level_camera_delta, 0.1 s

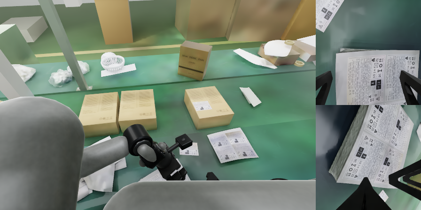R 117 559 151, -56 79 24, -64 -60 48, 0. L 57 564 231, 47 88 4, 45 -21 -87, 90. Base. Camera 640, -1 71 70, 100 1 0

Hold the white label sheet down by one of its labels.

R498502499500500500500 L499501500500500500499 B500500500
